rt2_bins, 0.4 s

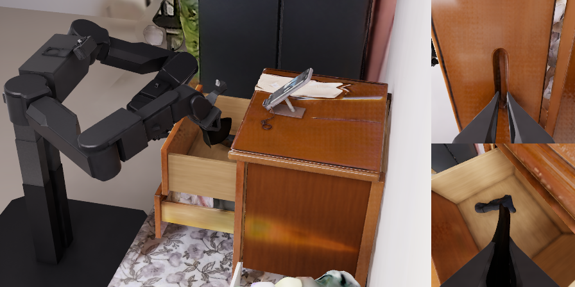R 624 -57 443, 33 50 -80, 83 -56 -1, 16. L 495 25 354, 97 -21 -14, -13 4 -99, 14. Base. Camera 1025 -1736 1509, -19 81 -55, 97 23 0

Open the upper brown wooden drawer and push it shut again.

0 129 132 101 129 125 131 255 128 128 128 129 128 128 190 128 128 128
